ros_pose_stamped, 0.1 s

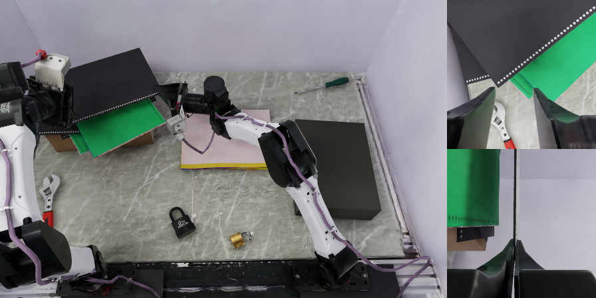R 497 164 191, 13 99 0, 0 0 100, 2. L 352 374 283, 77 -9 -64, -22 -97 -13, 43. Camera -186 5 971, 52 -3 -85, -2 -100 2
right_pose: {position: {x: 0.4970, y: 0.1638, z: 0.1913}, orientation: {x: 0.046, y: 0.706, z: 0.706, w: 0.044}}
right_gripper: {position: 0.0021}
left_pose: {position: {x: 0.3522, y: 0.3742, z: 0.2828}, orientation: {x: -0.896, y: 0.125, z: -0.426, w: 0.010}}
left_gripper: {position: 0.0426}

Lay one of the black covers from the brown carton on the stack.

right_pose: {position: {x: 0.5070, y: 0.1488, z: 0.2064}, orientation: {x: 0.109, y: 0.715, z: 0.691, w: -0.002}}
right_gripper: {position: 0.0000}
left_pose: {position: {x: 0.3483, y: 0.3534, z: 0.2797}, orientation: {x: -0.863, y: 0.178, z: -0.472, w: 0.028}}
left_gripper: {position: 0.0432}
